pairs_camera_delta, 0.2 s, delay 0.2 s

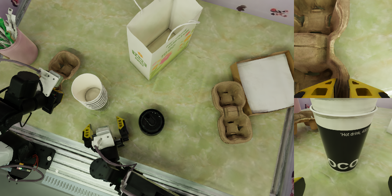R -149 87 840, -25 -86 44, 96 -26 3, 92. L -316 -19 861, 29 -25 92, 86 50 -14, 12. Camera 888, -1 -24 -97

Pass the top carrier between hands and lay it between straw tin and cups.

R: position x=-2 y=+0 z=-5 rotation rx=+0.8 ry=-1.1 rz=-0.2 grip=+1 | L: position x=+4 y=-6 z=-1 rotation rx=+1.6 ry=+0.1 rz=-0.1 grip=-1
